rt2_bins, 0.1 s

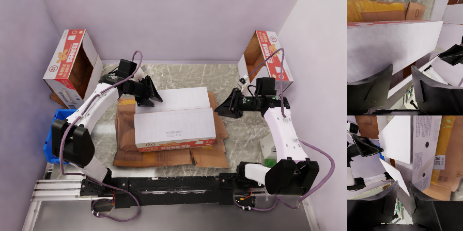R 243 -193 234, 42 72 -56, -1 -61 -79, 30. L 310 73 212, 27 -64 -71, 1 -74 67, 50. Camera -191 45 943, 50 -6 -86, -5 -100 4

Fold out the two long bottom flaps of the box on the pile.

0 127 131 130 127 126 130 163 128 128 128 128 128 128 103
